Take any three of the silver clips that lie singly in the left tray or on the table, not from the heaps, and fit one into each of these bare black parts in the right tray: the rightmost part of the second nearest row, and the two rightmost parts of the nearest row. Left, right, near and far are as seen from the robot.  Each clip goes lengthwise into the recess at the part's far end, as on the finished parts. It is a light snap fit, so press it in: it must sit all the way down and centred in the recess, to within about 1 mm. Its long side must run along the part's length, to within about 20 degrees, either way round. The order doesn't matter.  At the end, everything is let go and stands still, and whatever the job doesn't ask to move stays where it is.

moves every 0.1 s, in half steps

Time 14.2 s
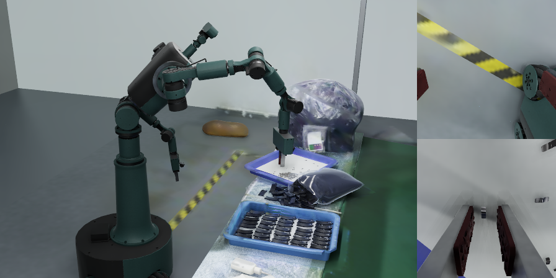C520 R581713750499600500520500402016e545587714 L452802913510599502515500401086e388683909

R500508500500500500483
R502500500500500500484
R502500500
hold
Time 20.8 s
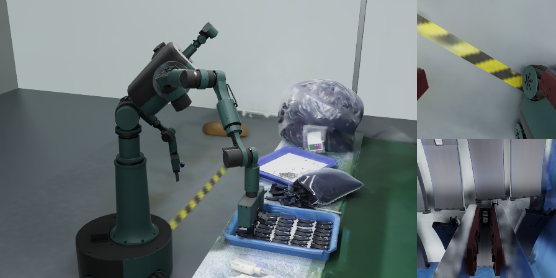C520 R534712600500600499462499407006e502590644 L452802913511599502514500401086e389683909

R500476502
R500486500
R504484501500500500510
R500476500500500500510
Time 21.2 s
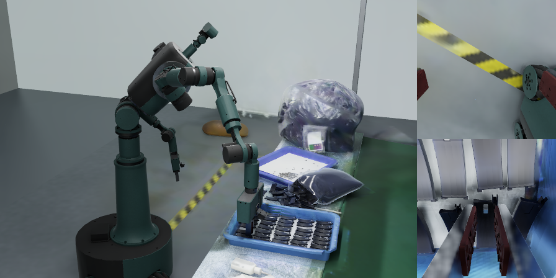C520 R533708600499600500463499407014e501587645 L452802913511599502514500401086e389683909

R500472500
R500472500
R500472500
R500484500
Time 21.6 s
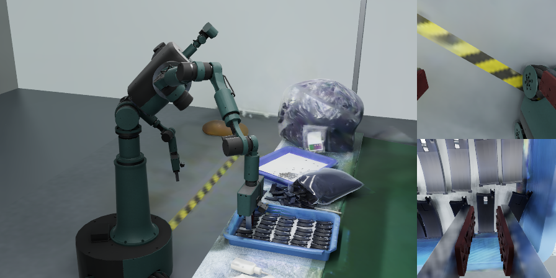C520 R533703600499600500463499407015e499584646 L452802913511599502514500401086e389683909

hold
hold
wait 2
R510496503500496500500e505498505
R537484513496484498500e518488514
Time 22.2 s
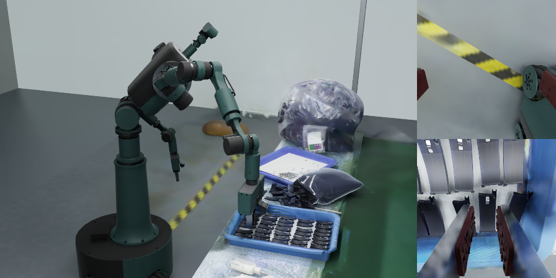C520 R535702601500600499465499406015e500583648 L452802913511599502514500401086e389683909

R573466529492468497500e532476530
R604454551492452497500e549468546
R627450578490436497500e563464564
R643450611488424497500e568460581
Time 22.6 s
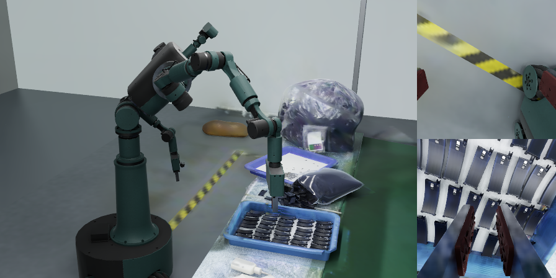C520 R559692614504600493506493400015e511576659 L453802913511599502514500401086e389683909

R651456646488416499500e574464598
R645468679490408501500e575472610
R629484710492402503500e572480620
R606502735493400505500e567490627
